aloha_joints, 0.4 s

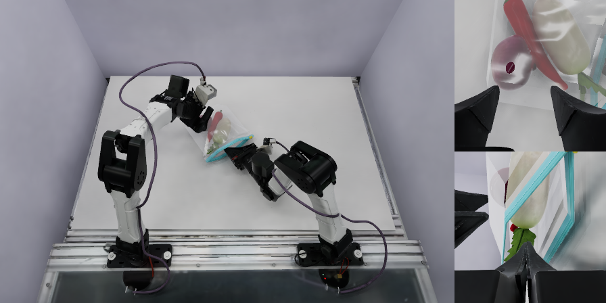R joints 40 125 40 75 11 80, 376 19 45, 86 48 -18, -5 -28 -96, 0. L joints -16 114 90 -30 19 24, 461 127 103, 44 -48 -76, -72 -69 1, 65. Camera -170 29 967, 50 -1 -86, -1 -100 0
[-0.285, 1.998, 1.572, -0.521, 0.337, 0.412, 0.73, 0.706, 2.190, 0.698, 1.315, 0.194, 1.392, 0.00]

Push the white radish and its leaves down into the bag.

[-0.286, 2.022, 1.576, -0.480, 0.337, 0.416, 0.73, 0.723, 2.247, 0.831, 1.260, 0.163, 1.336, 0.00]
